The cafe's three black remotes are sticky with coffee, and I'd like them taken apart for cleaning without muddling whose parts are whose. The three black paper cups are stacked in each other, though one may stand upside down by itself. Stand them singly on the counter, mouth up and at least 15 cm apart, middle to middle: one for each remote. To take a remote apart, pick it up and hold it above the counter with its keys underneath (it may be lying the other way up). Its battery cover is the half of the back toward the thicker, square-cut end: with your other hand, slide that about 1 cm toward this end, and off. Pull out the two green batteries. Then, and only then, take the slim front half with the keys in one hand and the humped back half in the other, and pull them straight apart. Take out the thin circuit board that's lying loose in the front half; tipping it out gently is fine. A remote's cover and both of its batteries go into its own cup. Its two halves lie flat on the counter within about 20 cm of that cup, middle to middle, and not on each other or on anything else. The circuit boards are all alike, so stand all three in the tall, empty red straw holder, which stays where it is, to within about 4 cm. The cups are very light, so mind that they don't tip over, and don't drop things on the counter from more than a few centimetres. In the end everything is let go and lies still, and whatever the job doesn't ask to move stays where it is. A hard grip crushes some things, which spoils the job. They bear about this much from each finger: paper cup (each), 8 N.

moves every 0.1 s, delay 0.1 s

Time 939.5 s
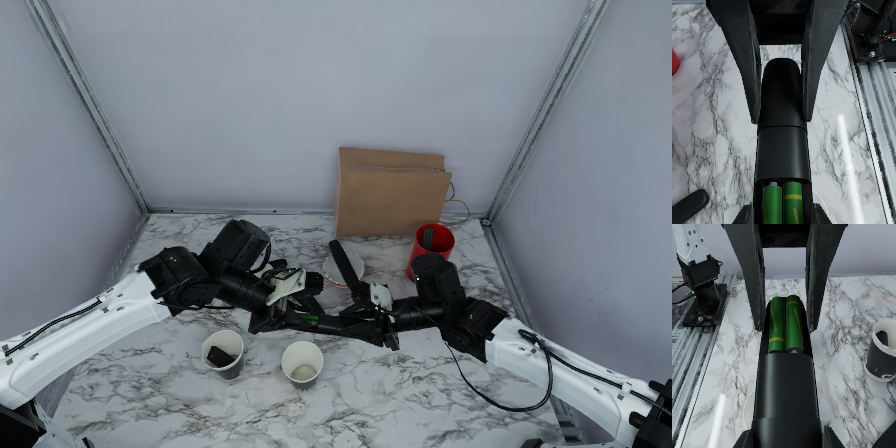C547 R511652331406534500500501600033 L496646332577564499499499400030

hold
hold
hold
L500501500499500500483
L500501500499500500483
L500501500499500500488
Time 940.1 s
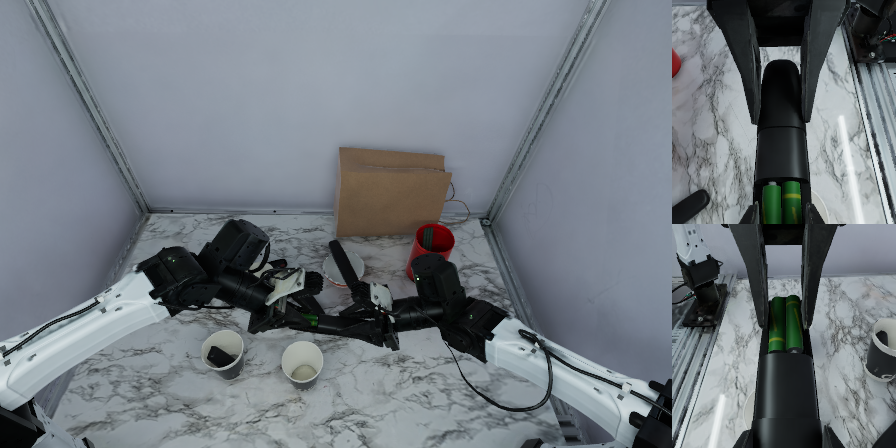C547 R511652331406534499500501600033 L496646332577564499499499400020

L500501500499500500493
L500501500499500500493
L500501500499500500493
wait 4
L499499497498501501490
L498498496497501503490
L495486494497502502490
L492474492497503502490
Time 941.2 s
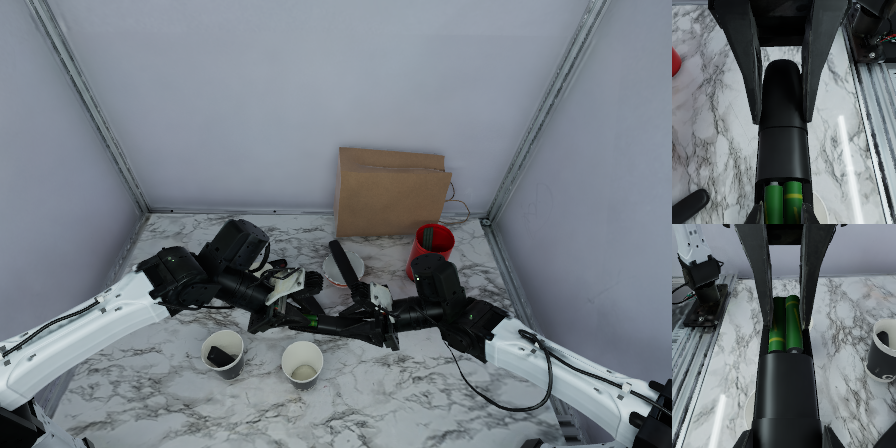C547 R510651331406534499499501600033 L496645332576565499500498400020

R502502501 L469475494499504502490
R503506501 L445482495500506502504
R503506501 L423511500501503510500
R503506501 L413528501502502517500
R503505501 L418545498503503525500
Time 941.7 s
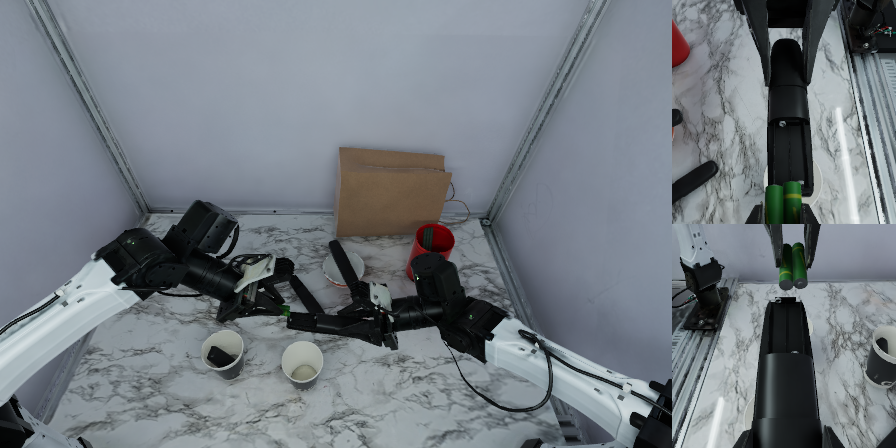C547 R510651331406533499499500600033 L474642333571570500502498400019

R503505500 L425556500503504531500
R502504500 L432566507504502535500
R501503500 L435570512505500536500
R501503500 L451574513506500534500
R500503499 L465576514506500531500
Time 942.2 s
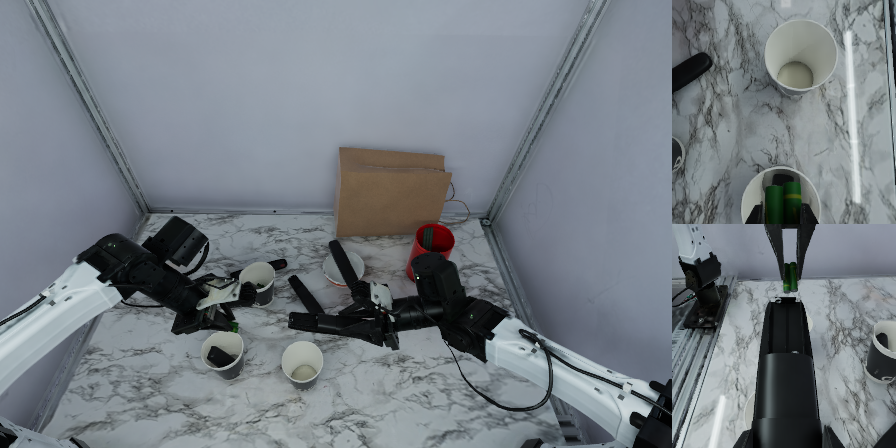C547 R511651331406534499500501600033 L453666334541591500503499400019

R500502499 L486572512506501520500
R500502499 L501569510504502510500
R500502499 L506559506502502505500
R500502499 L506547505501501503500
L503533504501501503500
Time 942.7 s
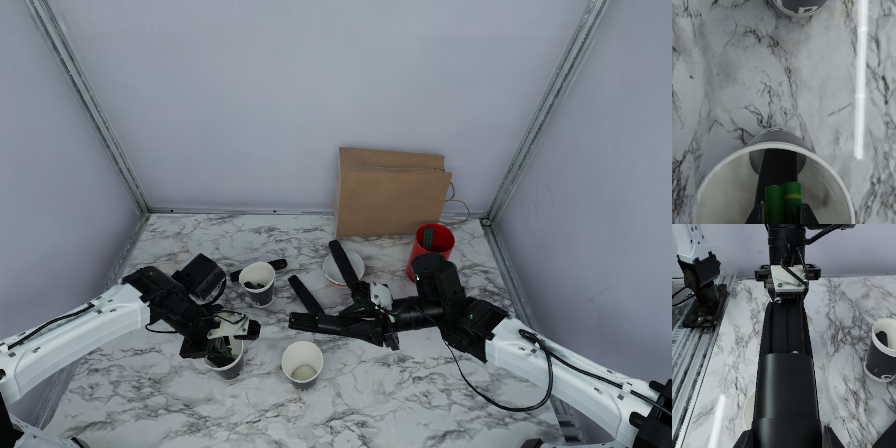C547 R511652331406534500500502600033 L451689333530595499502499400019

L501526501500501504500
L499518500499501504500
L498513500499501505500
L497510501499500504500
L497509500499500504500
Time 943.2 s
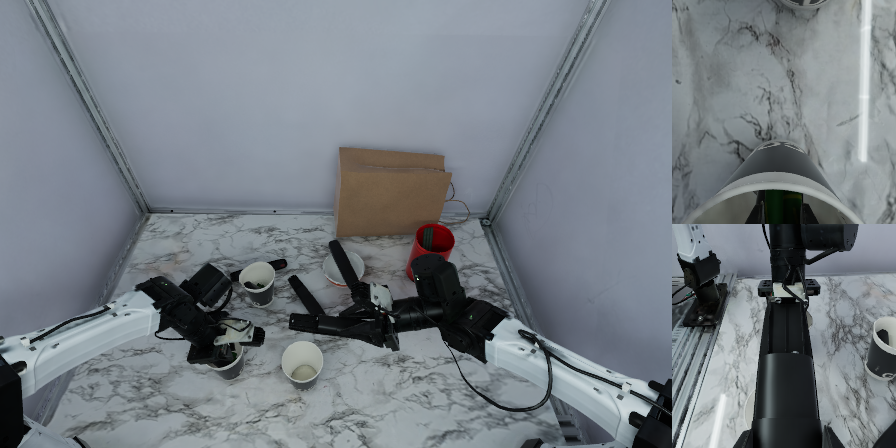C547 R511652331406534499500502600033 L452692333530595500501499400019

L496509500499500504500
L496509499499501505500
L496508498499501504500
L497505498499501503500
L497502499
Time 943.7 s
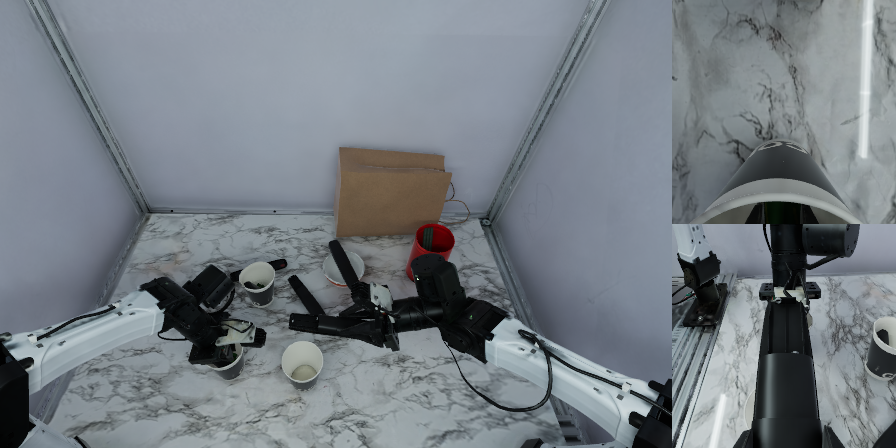C547 R511652331406534499500502600033 L451695334528596499501499400019

hold
hold
hold
L499500499499500500514
L499500499499500500508
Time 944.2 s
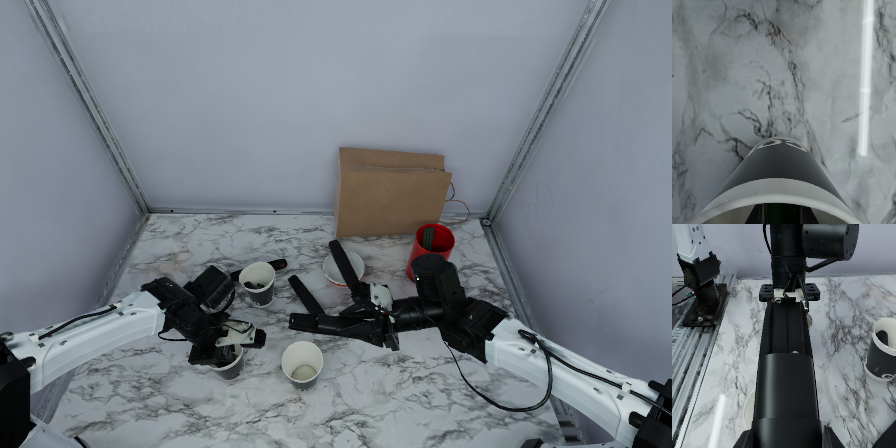C547 R511652331406534500500501600033 L451695333527596499501499400025

L500500499500500500505
hold
hold
hold
hold
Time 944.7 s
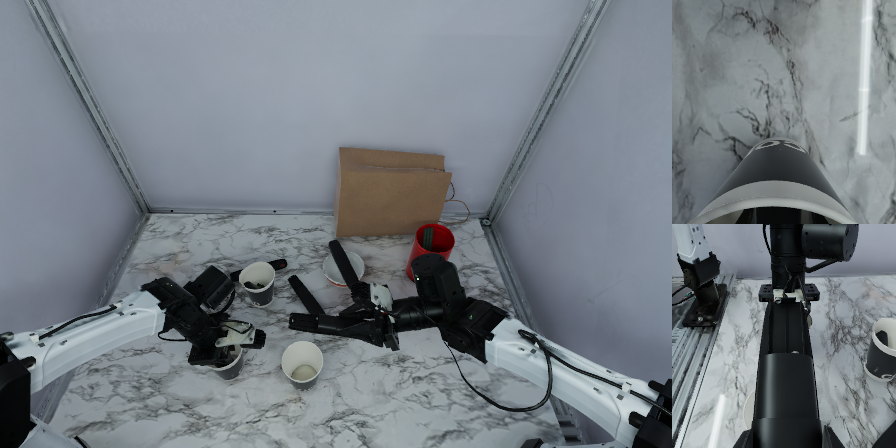C547 R511652331406534500500501600033 L451695333527596499501499400027

L495483493497501501500
L489467486493502502500
L496440492496502491500
L506417501500501479500
L529415509505500461527
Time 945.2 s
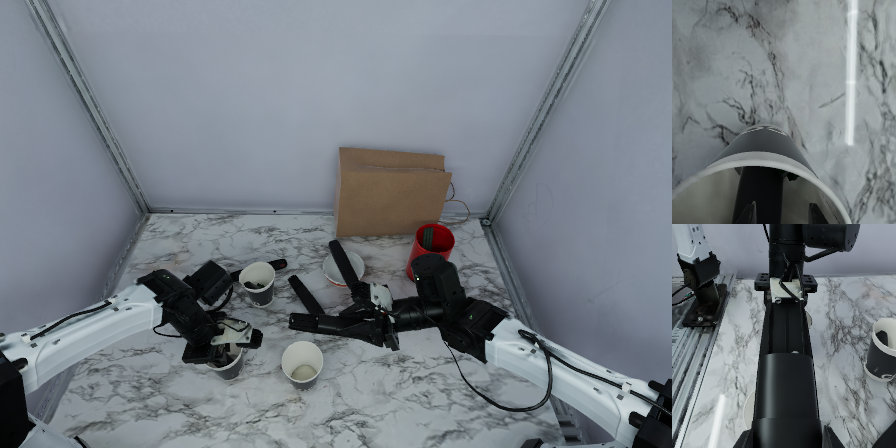C547 R511652331406534500500501600033 L450685332529596495500494400027

L549420511507501448527
L559445504505502447518
L561462504504503450500
L554473502502502456500
L551472503503502460500
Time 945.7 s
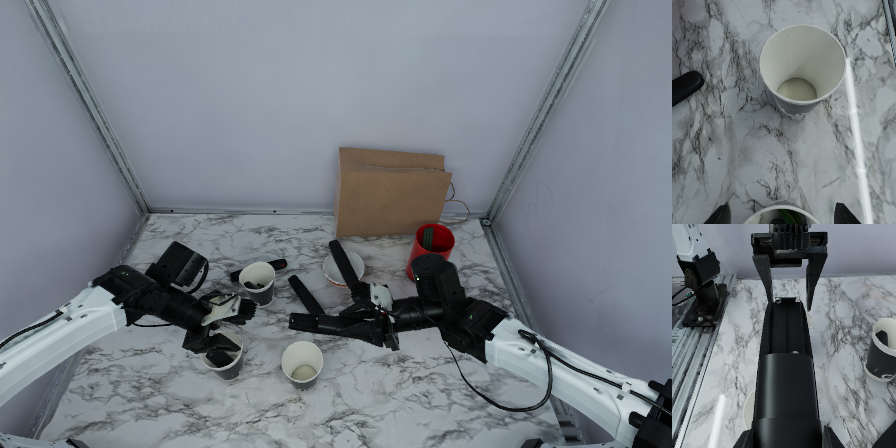C547 R511652331406534500500501600033 L465672334573569499501498400053

L547467503505502462500
L544464501506502464500
L539462500506502466500
L535462500506502468500
L533461500506503470500
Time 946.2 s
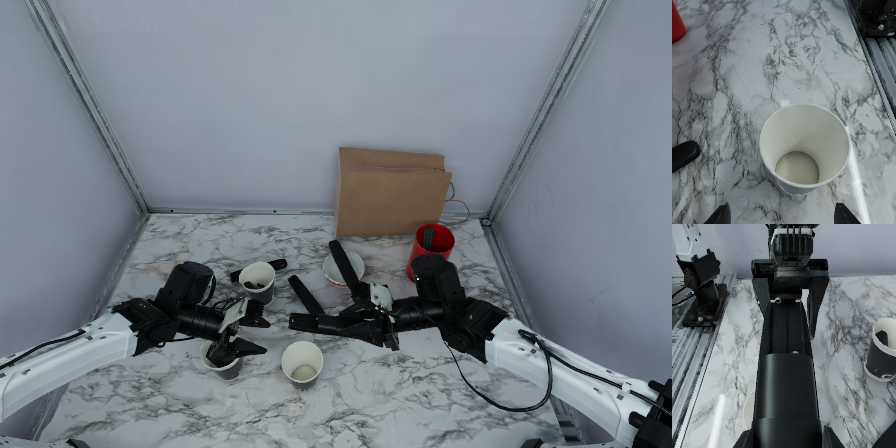C547 R511652331406534500500501600033 L476671334589546501502498400053

L531461499506503471500
L529464499505503472500
L526469498504503474500
L524469497504503474500
L523466496504503474500
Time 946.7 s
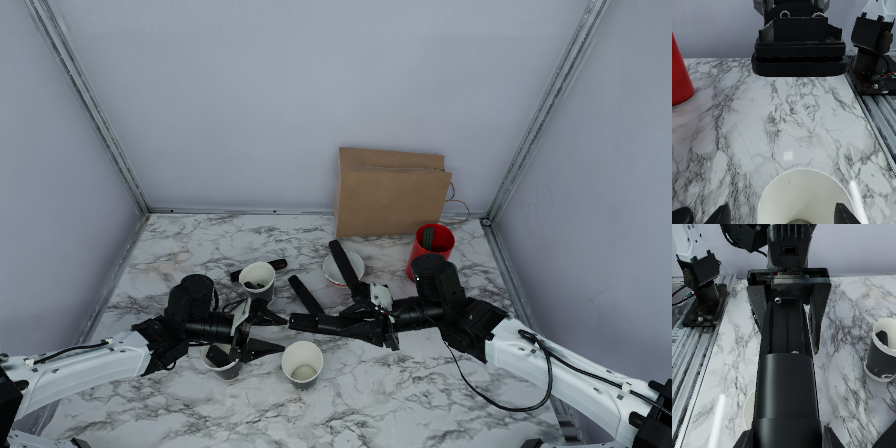C547 R511652331406534500500501600033 L485667333597522502502499400053

L522466496503503474500
L521468496502502476500
L521471497501501481500
L522472498499500485500
L522469499500499490500
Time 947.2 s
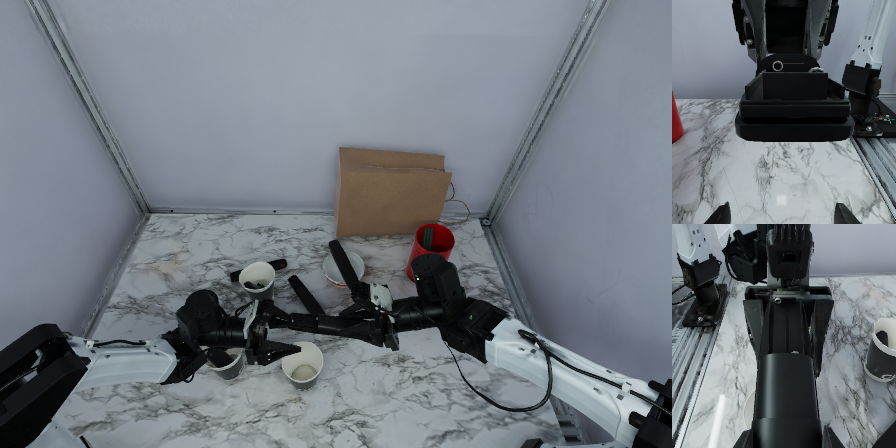C547 R511652331406534500500501600033 L494665331600504498498495400053

L523465502501499493500
L521460504504499493500
L517461504504499493500
L510471503503498494500
L506477503502498495500
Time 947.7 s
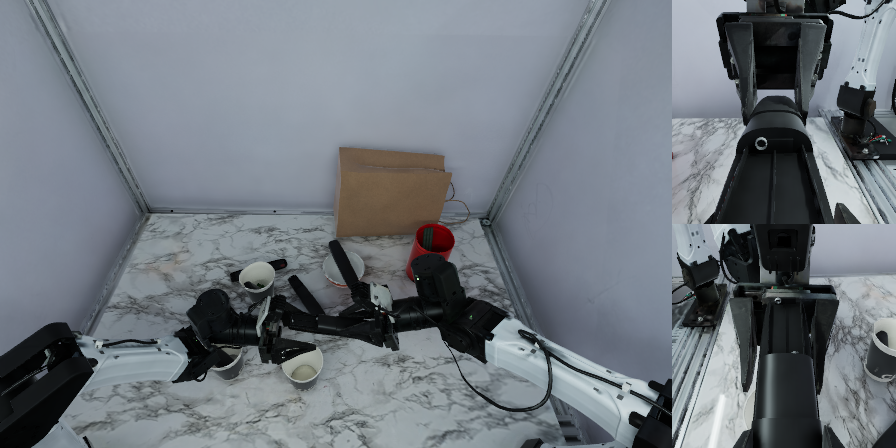C547 R511652331406534500500501600033 L500658331600500497497496400053

L503479503502498495500
L503479503502498495500
L503478503503499495500
L503479503503499495500
L502480502503499495500
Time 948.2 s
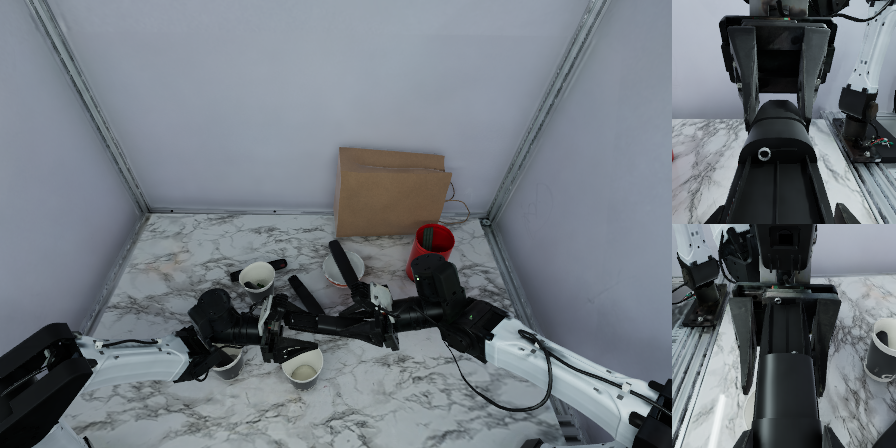C547 R511652331406534500500501600033 L501657332600499498498496400053

L501485500502499496500
L500489499502500497500
L499490499502500498500
L499492499502500498500
L499495500
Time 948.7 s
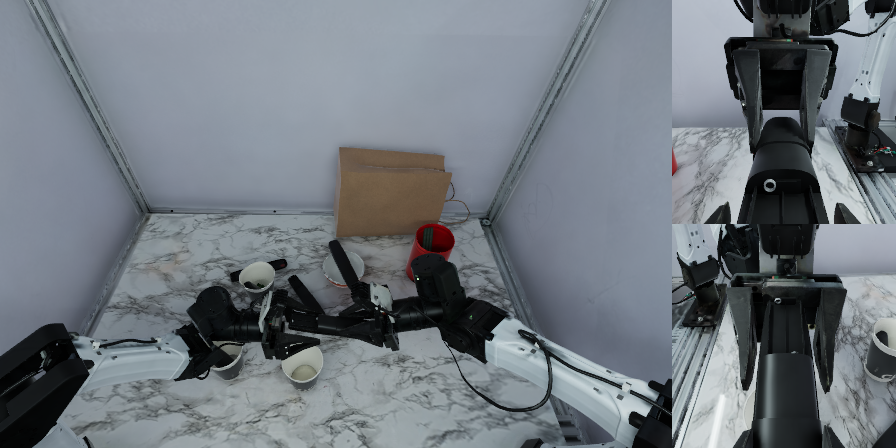C547 R511652331406534500500501600033 L501654332600497498498497400053

hold
hold
hold
hold
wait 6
L500502500500500500460
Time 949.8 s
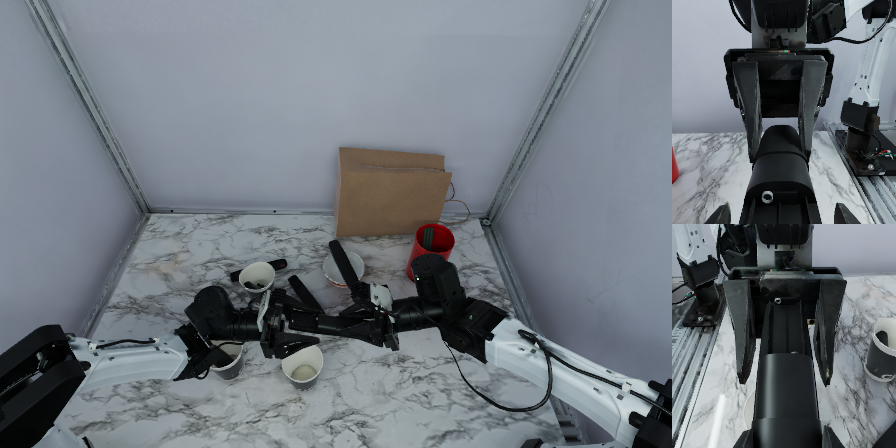C547 R511652331406534500500501600033 L501653331600496498498498400053

L501502500500500500460
L500502500500500500460
L500502499500500501466
L500502500500500501466
L500502499500501501466
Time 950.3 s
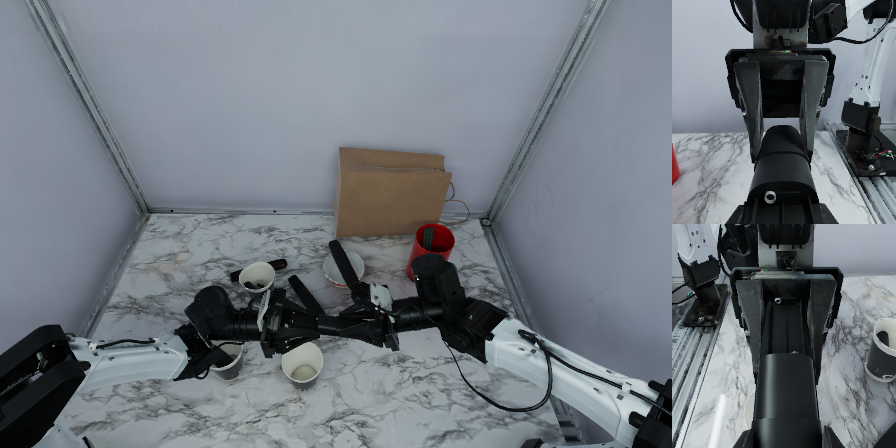C547 R511652331406534499500501600033 L501653332600496499499498400035

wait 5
R503495499498500499490 L499506499501500499490
R506490497497499498490 L497510499503500497490
R507480497497499498490 L495520498502501498490
R509471496498499499490 L493529498
R514468499500499502490 L486532499499500501490
R519467502503500504490 L478536501495499505490
R518470501503500504490 L479535502493499507490
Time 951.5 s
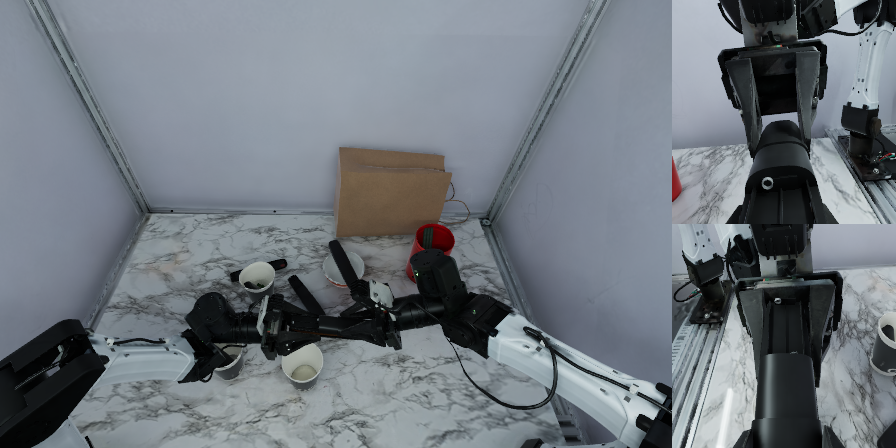C547 R513648331407536498499503600033 L500658331600493497497501400035

R512480501502500503490 L485518503496499503490
R504490499 L493508500
R501495499 L495507498
R501495499 L495507498
R502495500 L495507499
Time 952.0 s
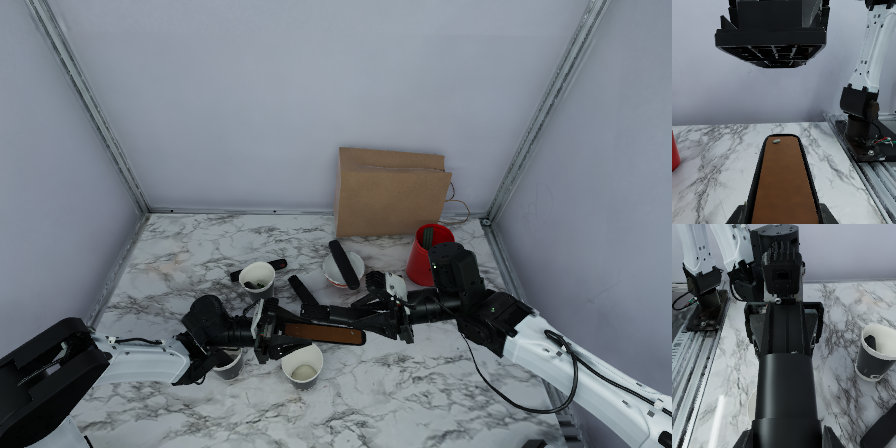C547 R516644331406534501501501600033 L497661332600496498498499400035

R501495500 L495506499
R501496501 L497503500
R500498501 L498501501
hold
hold
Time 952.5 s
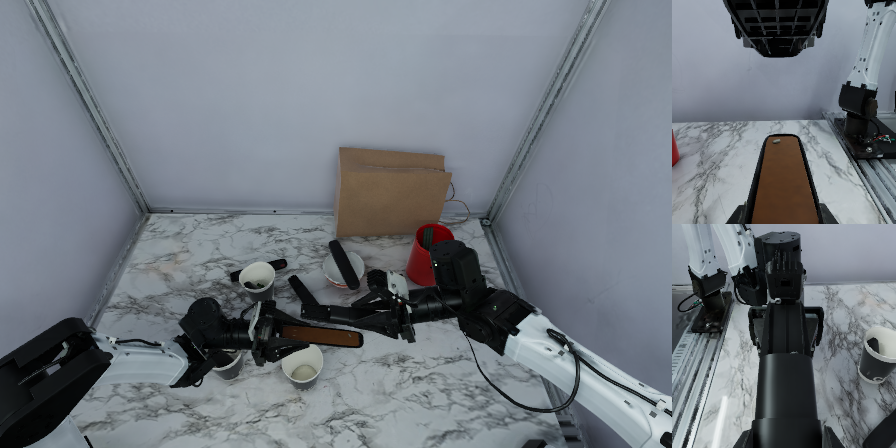C547 R516643331406533499500501600033 L496662331600496498498499400035

hold
hold
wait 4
R506501503 L489506498494503505490
R511501504501501500490 L478511495487506510490
R505504493502504501507 L487517499477510516490
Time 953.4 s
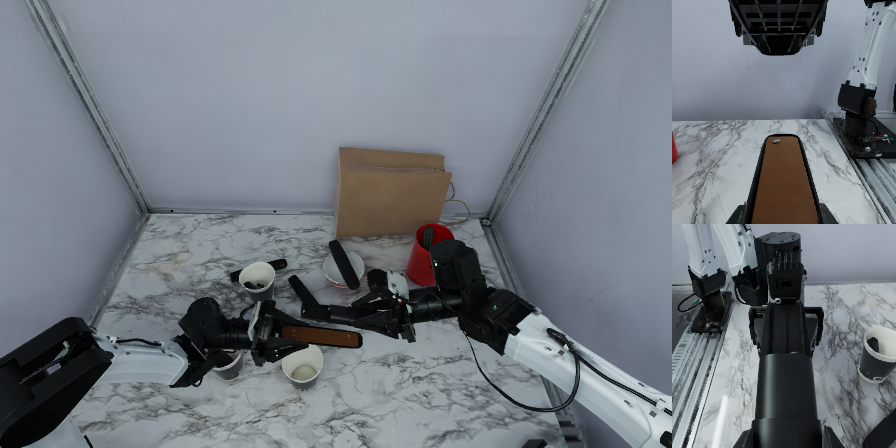C547 R517643332406533500500501600033 L494665332600499497497494400035

R495506479503506502500 L501515502471512519490
R480515457503506503500 L521512502469515520490
R469521444503507504500 L532512502469516520490
R460529447501508504500 L536520500467516522490
R455535455499511503500 L536527495465516523490
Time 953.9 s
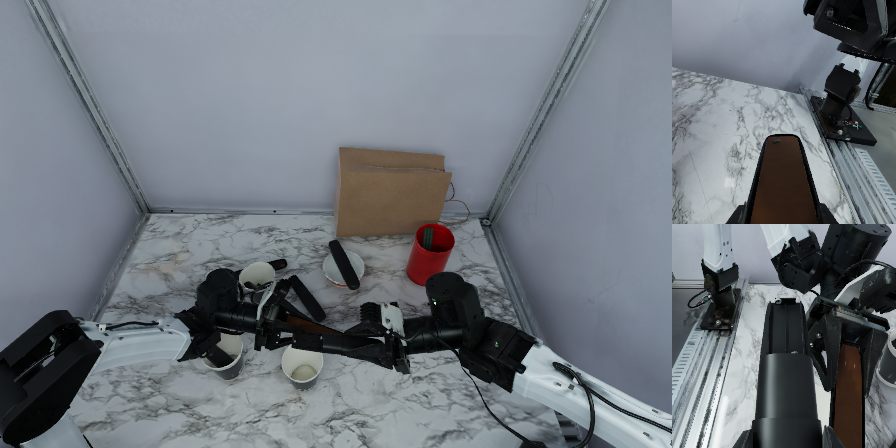C547 R508651311406533498498498600034 L500669338597517481490459409035

R449540467498514501500 L535526490466517522490
R443545474498516498500 L532520488468516520490
R440550484498516496500 L528516488471515518490
R440551492498515496500 L525513487472515517490
R439544504499515497500 L525510489476514514490
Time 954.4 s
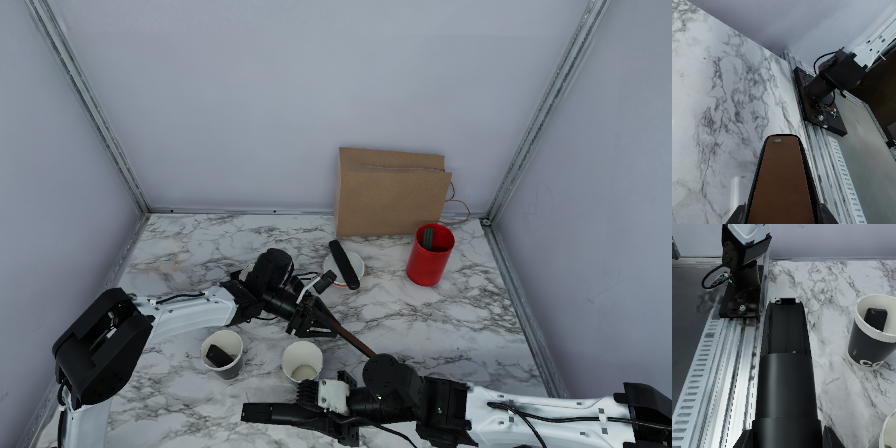C547 R487677295412547502502501600034 L514678342588527462491430429035

R435532510500514499500 L525507490479513511490
R433527518500513501500 L535515493486511506490
R434530521500512500500 L546523496491509502490
R438536527500512499500 L541535493486504505490
R441540531500512499500 L531543489479501509490
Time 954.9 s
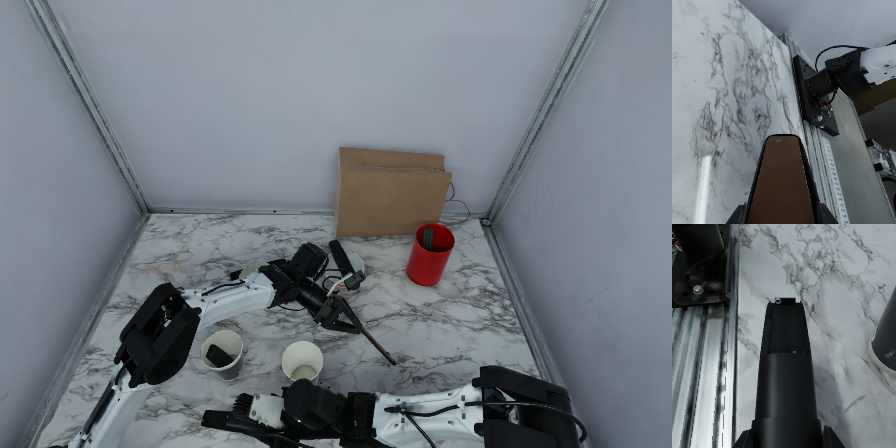C547 R464693300416553510511500599034 L527688345584528453492421439035

R456539526500510500500 L516538488467495517490
R471538521500509501500 L509528492460491521490
R490534514500507501500 L506513493457489524490
R497527509500506502500 L504506493456489525490
R498510508501505504500 L503506491463492522490
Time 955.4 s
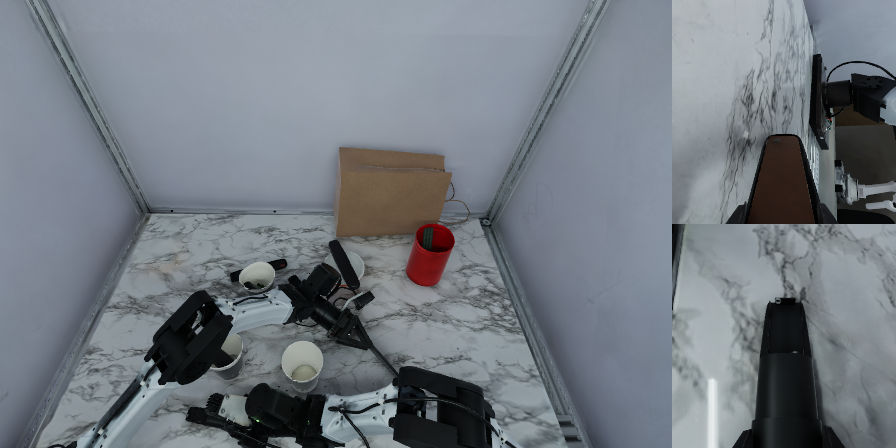C547 R453711305419557513516500599034 L530702343582528451519404479035

R499503508500505503500 L502508490469494518490
R501501507500505502500 L502505491480497511490
R501501507500505502500 L502504491487499507490
R501501506500505502500 L502503490492501504490
R501501506500505502500 L501502490495502502490
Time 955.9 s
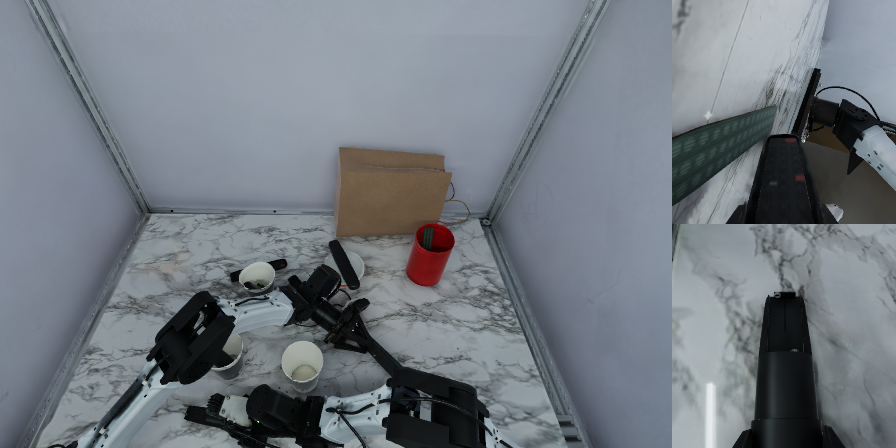C547 R452712306418555514517500599034 L530703343582527450534406504035

R502501505500505501500 L501502490497503501490
R502502504500504501500 L501502490498503500490
R503502502 L501502491498503500490
R503502501 L500501493498502500490
R503503499 L500501494
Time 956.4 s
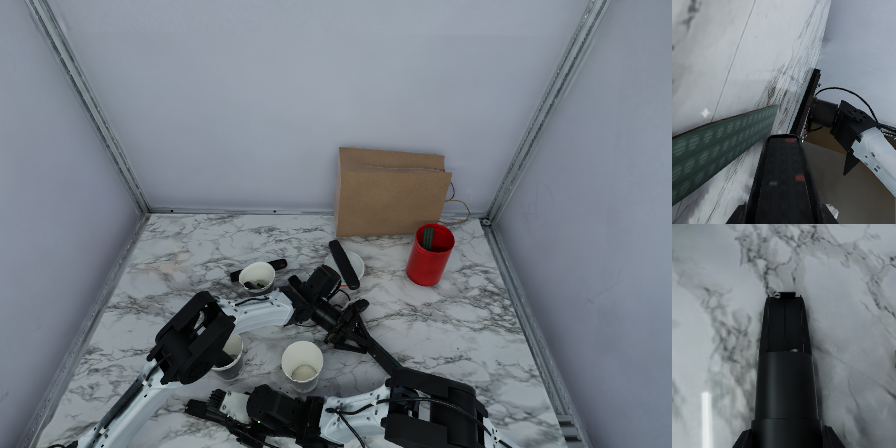C547 R452711307418554517521500598034 L530703343582527450534406505035

R502503499 L500501495
R502503499 L500501496
R502503499 L500501498
R502503499
R502503499
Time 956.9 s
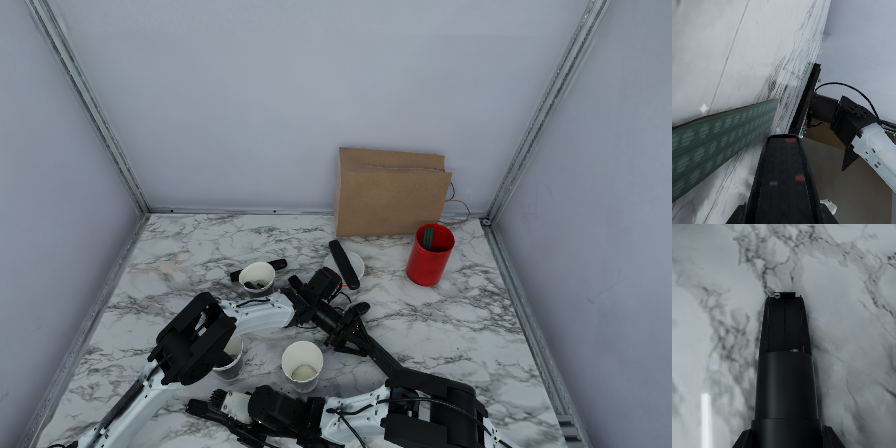C547 R452711307417553518521500598034 L530704341581526448534406506035

R502503499
R502503499
R502503499500499498516 L498488499508503496490
R502503499500499498516 L496476497516507491490
R501502499500499498513 L489452494517507490490
L484428494516506492490
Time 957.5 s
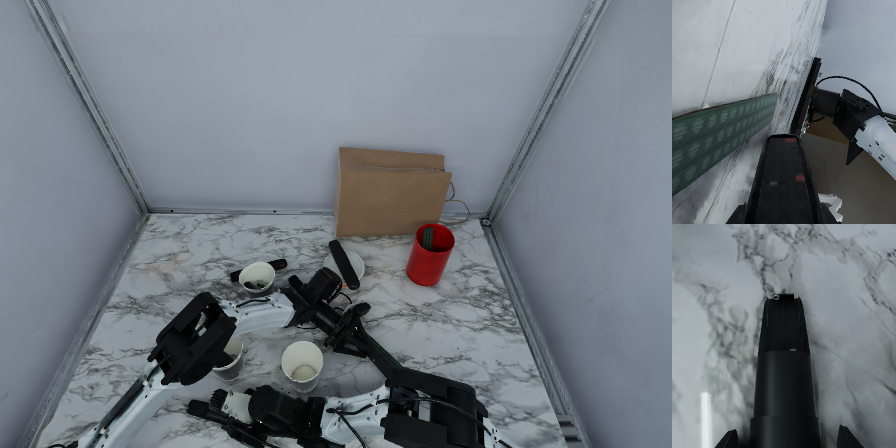C547 R452712308418554518521500598049 L529703340580526446530405499035

R500501498 L471408493512503494507
R500501498 L461391491510502494500
R505493497499499497500 L449392493509501494500
R510485496499499496500 L439401496507500495500
R516474497499501495500 L431421500514498497500
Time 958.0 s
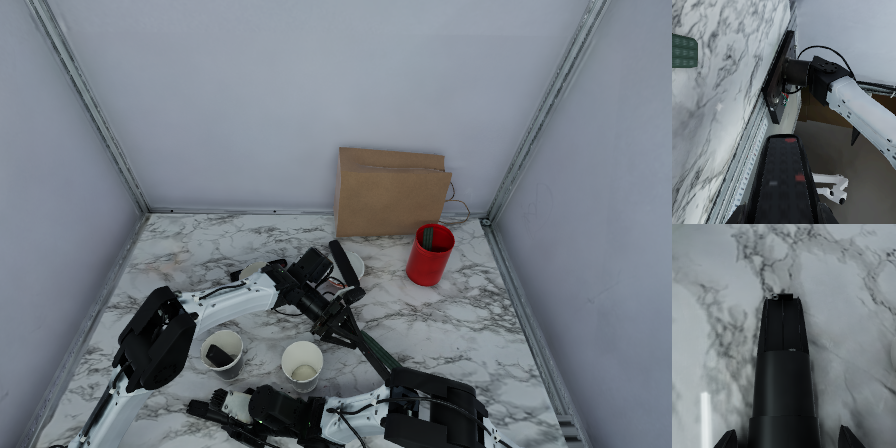C547 R453712307418555518521500598049 L518673336579528446526404489036

R520462497499502495500 L427435500521497500500
R533463490496507491500 L422444501532495500500
R543467483493511488500 L418448503542494500500
R563472474490516481500 L412460509548493500500
R577477465487518476500 L410470516551493500500
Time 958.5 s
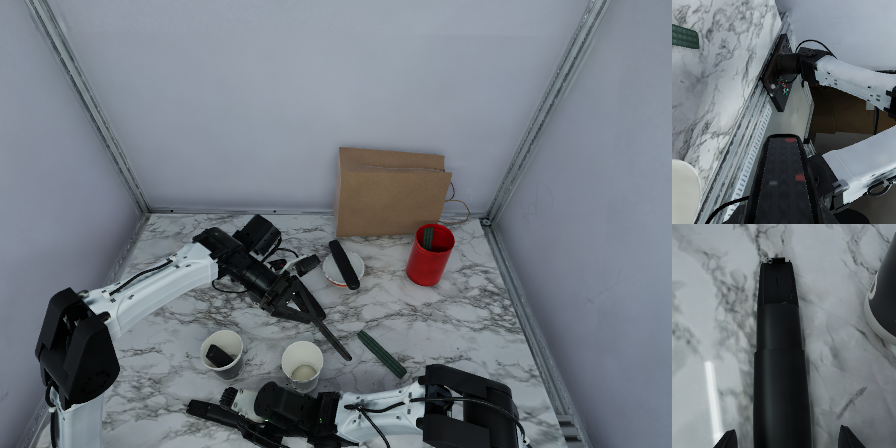C547 R467705303431570518527502596049 L491653337583541462527411463036

R586478466486519474500 L412490524552492501500
R591477471486520474500 L415507530552492503500
R595480482486521473500 L423521533551492504500
R598483489486520471500 L430526538553492503500
R597485503485519470500 L439529539552492503500
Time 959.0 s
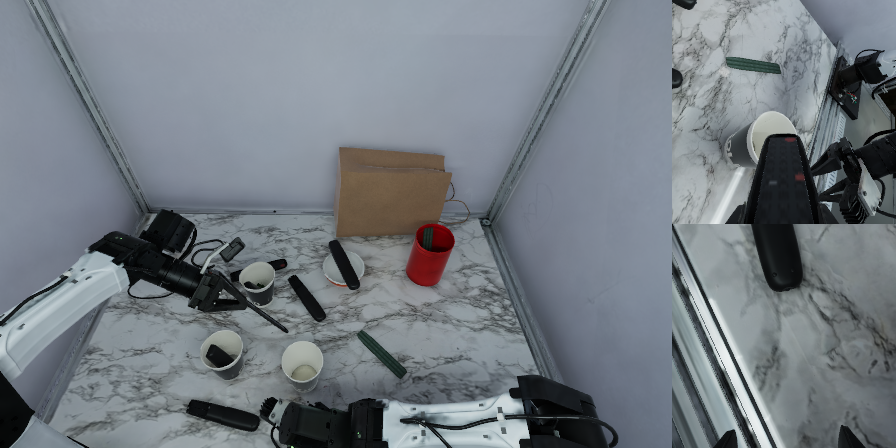C547 R497695293459590515546506588049 L459658345584553497536439429036

R596487514484518470500 L445529541552492503500
R585488535484518472500 L454526540550492504500
R571487548485517474500 L460524540548492504500
R547487562488512481500 L466521537545493505500
R530492571490507486500 L470517536543492505500
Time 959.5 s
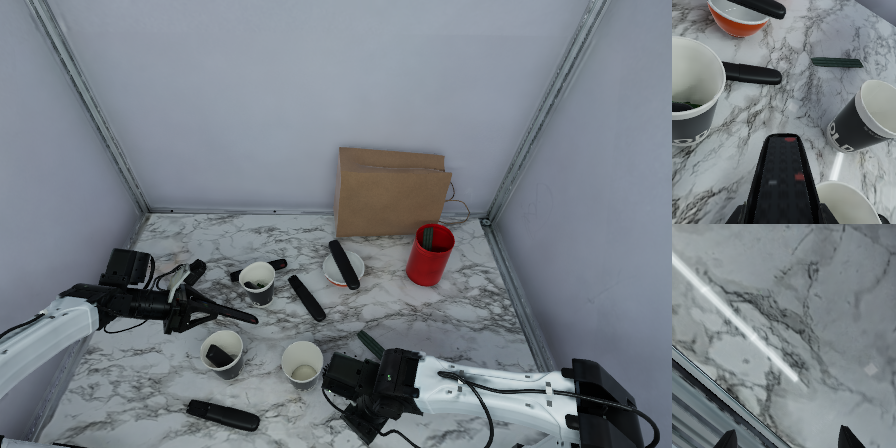C547 R527691309494600504569501572049 L441678351582551526545472415036

R520501577494501491500 L476513532540493504500
R513504579497497496500 L480511530537493504500
R505503575499495500500 L484524523529495503500
R499501571500495501500 L484540518521496503500
R494501557501496502500 L481547510513497503500
